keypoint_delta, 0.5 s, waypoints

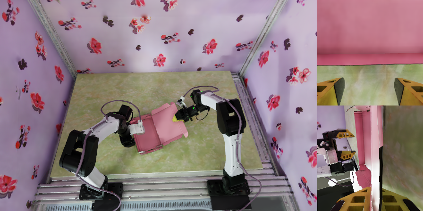R 95 909 500, -87 40 -30, 38 91 14, 2. L -147 945 406, 20 98 6, 30 0 -95, 59. Camera 986, 1 84 55, 100 -1 0

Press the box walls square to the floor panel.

R500500500502504500498496499 L503512497494502495489503503
